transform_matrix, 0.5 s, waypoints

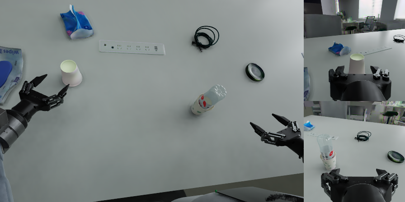R 312 -335 148, 80 20 -56, 27 -96 3, 103. L 478 362 89, 84 -42 -34, -45 -89 0, 78. Camera 152 205 696, 37 -24 -90, -9 -97 22
right matrix: 0.536 0.268 0.801 0.312 0.176 -0.963 0.205 -0.335 0.826 0.031 -0.563 0.148; gripper: 0.103
left matrix: 0.303 -0.450 0.840 0.478 -0.152 -0.893 -0.423 0.362 0.941 0.000 -0.339 0.089; gripper: 0.078

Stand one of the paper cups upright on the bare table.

right matrix: 0.523 0.311 0.793 0.317 0.169 -0.950 0.262 -0.324 0.835 -0.003 -0.550 0.153; gripper: 0.098
left matrix: 0.301 -0.453 0.839 0.492 -0.154 -0.892 -0.426 0.354 0.941 -0.001 -0.338 0.083; gripper: 0.072
